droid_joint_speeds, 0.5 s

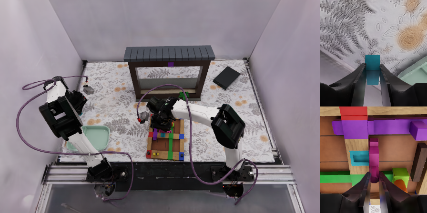R joints 56 112 85 -49 -7 -29, 218 21 58, 2 26 -96, 100 -8 0, 12. L joints 31 114 90 -63 14 75, 329 496 64, 17 -19 -97, -70 -72 1, 20. Camera -179 23 949, 51 2 -86, 0 -100 -2

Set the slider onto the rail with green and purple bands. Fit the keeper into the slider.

[0.01, 0.01, 0.03, -0.04, -0.01, 0.00, 1.00, 0.00, 0.00, 0.00, 0.00, 0.00, 0.00, 1.00]
